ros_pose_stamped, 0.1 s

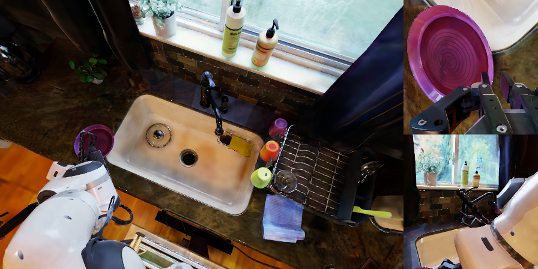R 271 548 52, 38 34 -86, -64 -58 -50, 21. Camera 306 55 912, 31 13 -94, 41 -91 1
pose: {position: {x: 0.2714, y: 0.5483, z: 0.0522}, orientation: {x: -0.883, y: 0.390, z: -0.108, w: 0.238}}
gripper: {position: 0.0209}

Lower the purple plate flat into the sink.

pose: {position: {x: 0.2752, y: 0.5544, z: 0.0409}, orientation: {x: -0.883, y: 0.389, z: -0.106, w: 0.239}}
